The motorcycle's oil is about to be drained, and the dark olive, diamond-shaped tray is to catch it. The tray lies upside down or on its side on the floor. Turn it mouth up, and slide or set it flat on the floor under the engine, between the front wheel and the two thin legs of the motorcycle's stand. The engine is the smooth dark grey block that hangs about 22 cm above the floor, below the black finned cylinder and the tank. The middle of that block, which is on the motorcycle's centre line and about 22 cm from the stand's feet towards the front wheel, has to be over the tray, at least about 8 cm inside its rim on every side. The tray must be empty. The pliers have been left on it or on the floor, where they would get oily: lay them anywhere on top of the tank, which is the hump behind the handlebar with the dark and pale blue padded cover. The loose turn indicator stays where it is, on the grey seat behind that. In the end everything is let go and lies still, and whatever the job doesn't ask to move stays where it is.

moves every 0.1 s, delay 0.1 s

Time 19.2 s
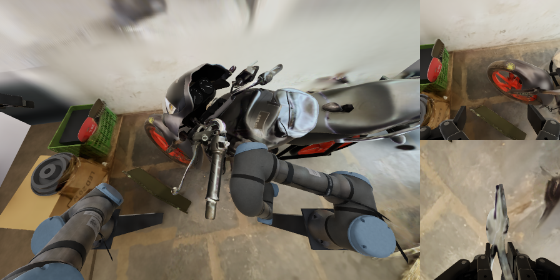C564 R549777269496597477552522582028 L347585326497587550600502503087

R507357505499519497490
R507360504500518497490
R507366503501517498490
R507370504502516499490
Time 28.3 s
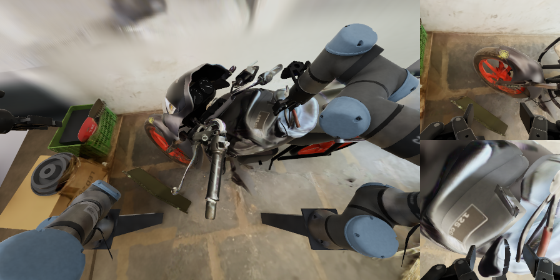C564 R572625343496599513592499538070 L342618325516589543598480505069

R444536398501449488500 L489591494495498482500
R448545400501449487500 L490591492495498482500
R455557405500449487500 L490591491495498482500
R459566409500449487500 L491591489495498481500
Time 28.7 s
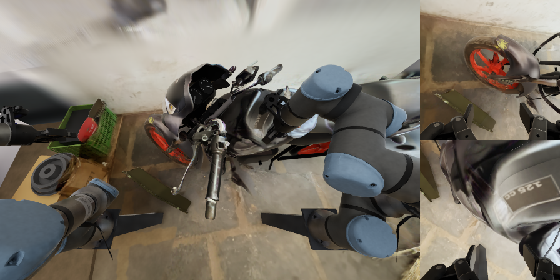C564 R558633318501599513568490573070 L339639324528588539594466508069

R464577414499449486500 L492591487496498481500
R468585418498449486500 L492590486496497481500
R471592422498449485500 L493589484496497481500
R472597426498449485500 L494589483496497481500
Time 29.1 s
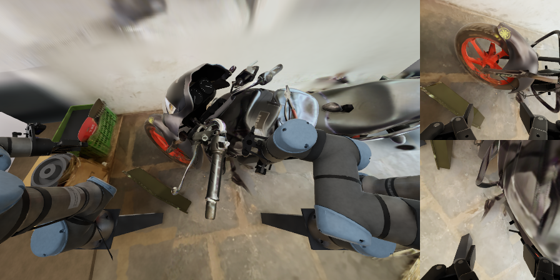C564 R548650297506599514530485594070 L337661321541583537587452511069

R473601429498450484500 L495587482497497481500
R473602431497450484500 L496586481497497481500
R473603433497450483500 L497584481497497482500
R473604435497450483500 L498583480498496482500
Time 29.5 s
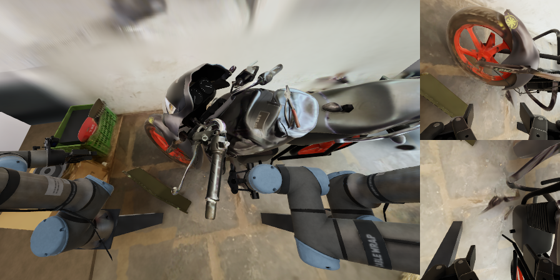C564 R541674280512598516487485598070 L335682317553577535578439515069

R472604436497450482500 L498581480498496483500
R471604437497450482500 L499579479498496483500
R470605438497450482500 L500577479498496484500
R469605439497450483500 L501577478499496485500
